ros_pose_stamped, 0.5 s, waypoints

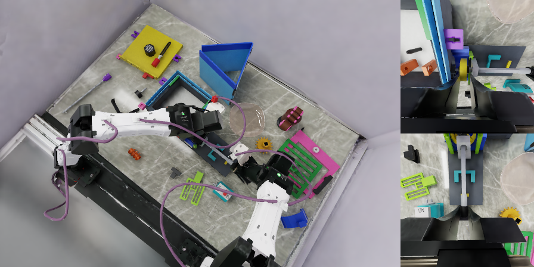R 346 -208 70, 5 71 -71, 100 -7 -1, 22. L 360 -25 81, 35 -5 -94, -8 -100 2, 25. Camera 201 -149 883, 20 15 -97, 58 -81 0
right_pose: {position: {x: 0.3458, y: -0.2078, z: 0.0695}, orientation: {x: -0.677, y: -0.628, z: -0.279, w: 0.262}}
right_gripper: {position: 0.0216}
left_pose: {position: {x: 0.3604, y: -0.0254, z: 0.0811}, orientation: {x: 0.983, y: -0.039, z: 0.178, w: 0.018}}
left_gripper: {position: 0.0249}

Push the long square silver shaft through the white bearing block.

right_pose: {position: {x: 0.3458, y: -0.2079, z: 0.0695}, orientation: {x: -0.678, y: -0.628, z: -0.278, w: 0.263}}
right_gripper: {position: 0.0062}
left_pose: {position: {x: 0.3473, y: -0.0201, z: 0.1212}, orientation: {x: 0.985, y: -0.041, z: 0.169, w: 0.010}}
left_gripper: {position: 0.0242}
